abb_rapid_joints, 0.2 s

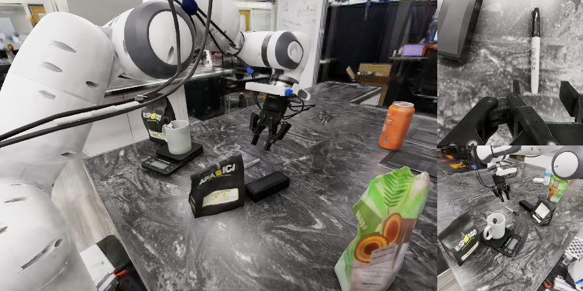R joints 1 37 -9 -70 6 78 -2, 588 -51 62, -49 7 -87, 14 99 0, 45. Camera 34 -383 390, 65 61 -45, 66 -75 -5
MoveAbsJ [0.7,37.1,-9.0,-70.1,5.6,77.5,-1.9], vmax, fine, tool0;
g_MoveTo 44.7;

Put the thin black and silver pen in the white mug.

MoveAbsJ [0.8,36.9,-9.0,-70.8,5.7,77.7,-1.8], vmax, fine, tool0;
g_MoveTo 44.8;
